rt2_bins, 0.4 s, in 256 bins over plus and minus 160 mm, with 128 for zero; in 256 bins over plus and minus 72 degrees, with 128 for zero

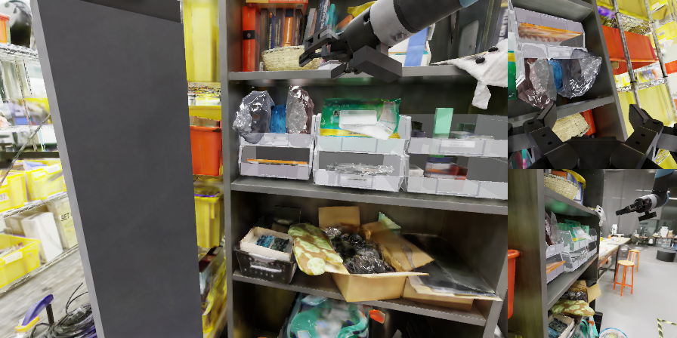R 398 -48 -23, 21 92 -32, -93 29 22, 85. Camera -94 -382 -96, 65 72 -26, 74 -67 0

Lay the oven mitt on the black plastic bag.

0 127 128 91 150 143 101 0
